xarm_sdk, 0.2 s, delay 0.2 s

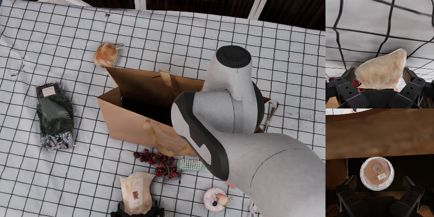R 482 -101 128, -20 0 -98, 13 99 -2, 85. L 259 65 16, 68 18 -71, -24 97 2, 85. Camera 207 -17 1111, 30 5 -95, 17 -99 0
right.set_servo_cartesian([481.6, -100.9, 127.7, -178.6, -11.5, 172.4])
right.set_gripper_position(848)
left.set_servo_cartesian([259.1, 64.6, 16.2, 178.5, 44.7, -167.2])
left.set_gripper_position(850)

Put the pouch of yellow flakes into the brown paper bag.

right.set_servo_cartesian([483.1, -100.8, 177.5, -178.7, -11.4, 172.5])
right.set_gripper_position(850)
left.set_servo_cartesian([259.1, 64.5, 10.9, 178.5, 44.8, -166.7])
left.set_gripper_position(750)
